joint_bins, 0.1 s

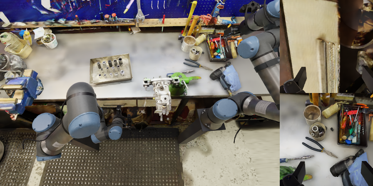R joints -71 -53 -113 -77 81 14, 368 -579 411, 47 -1 -88, 2 -100 2, 88. L joints -168 -134 -139 17 133 20, 136 122 -81, 71 -3 -71, -71 4 -71, 88. Camera -278 -10 1069, 44 -2 -90, -7 -100 -1

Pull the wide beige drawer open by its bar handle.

128 128 128 128 128 128 255 130 124 129 133 127 131 255
